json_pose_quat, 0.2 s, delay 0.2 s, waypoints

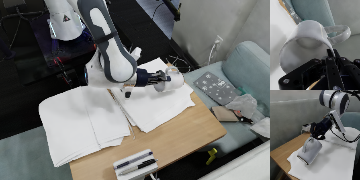R 520 257 139, 23 90 -37, 51 21 84, 6. Camera 882 -125 717, -52 32 -79, 52 85 0
{"arm": {"position": [0.520, 0.257, 0.139], "rotation": [0.057, -0.284, -0.777, -0.559], "gripper": 0.006}}

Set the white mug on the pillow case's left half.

{"arm": {"position": [0.505, 0.256, 0.106], "rotation": [0.024, -0.304, -0.725, -0.617], "gripper": 0.000}}
